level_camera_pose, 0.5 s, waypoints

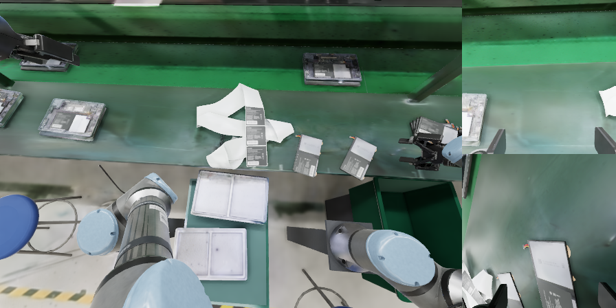R 598 676 250, -64 67 39, 44 73 -53, 88. L -403 322 348, 3 88 48, 100 1 -9, 87. Camera 753, -3 94 34, 100 4 0
R649669313436567539544573447088 L399580337503588548600501491087

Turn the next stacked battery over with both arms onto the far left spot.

R674677322455587520522533408087
